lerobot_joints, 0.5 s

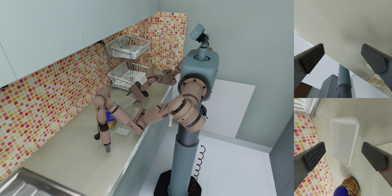R joints -52 99 41 -89 -14 102 149, 526 -117 86, 63 -16 -76, -74 19 -65, 82. L joints -128 -107 85 -104 26 139 -29, 424 418 117, 0 0 -100, 68 -74 0, 82. Camera -70 995 951, 31 -76 -56, -93 -38 0
{"right_j1.pos": -52.2, "right_j2.pos": 99.2, "right_j3.pos": 40.9, "right_j4.pos": -89.3, "right_j5.pos": -14.0, "right_j6.pos": 102.3, "right_j7.pos": 148.7, "right_grip.pos": 100, "left_j1.pos": -128.1, "left_j2.pos": -106.9, "left_j3.pos": 84.8, "left_j4.pos": -103.6, "left_j5.pos": 25.6, "left_j6.pos": 138.6, "left_j7.pos": -29.0, "left_grip.pos": 99}

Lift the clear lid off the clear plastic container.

{"right_j1.pos": -52.6, "right_j2.pos": 99.3, "right_j3.pos": 40.7, "right_j4.pos": -89.5, "right_j5.pos": -14.4, "right_j6.pos": 102.1, "right_j7.pos": 149.0, "right_grip.pos": 100, "left_j1.pos": -126.5, "left_j2.pos": -107.2, "left_j3.pos": 87.8, "left_j4.pos": -104.1, "left_j5.pos": 22.5, "left_j6.pos": 135.8, "left_j7.pos": -30.7, "left_grip.pos": 99}
